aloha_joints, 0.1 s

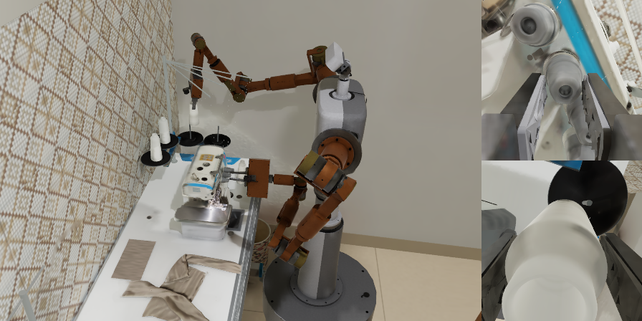R joints 164 -76 -87 -75 30 138 8, 582 -294 343, 14 11 -98, 29 -96 -6, 36. L joints 62 108 -4 -86 66 105 -150, 354 21 192, 100 0 0, 0 -47 88, 17. Camera 111 1553 1330, 11 -82 -56, -99 -14 0
[1.077, 1.877, -0.072, -1.502, 1.150, 1.834, -2.622, 0.20, 2.861, -1.322, -1.522, -1.310, 0.531, 2.400, 0.131, 0.43]

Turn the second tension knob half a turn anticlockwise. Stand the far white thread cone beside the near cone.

[1.077, 1.878, -0.072, -1.502, 1.150, 1.833, -2.622, 0.17, 2.856, -1.326, -1.519, -1.311, 0.527, 2.401, 0.130, 0.40]
